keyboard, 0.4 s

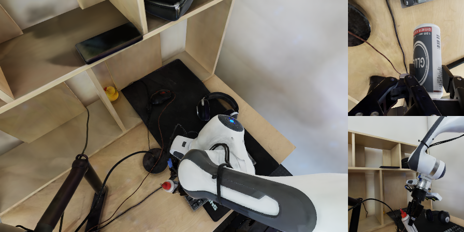R 5 708 88, -39 87 -31, 39 -15 -91, 40. Camera 885, 1 89 46, 100 -1 0

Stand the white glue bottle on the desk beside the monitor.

> a38 f20 s45 k3 q6 j14 x39
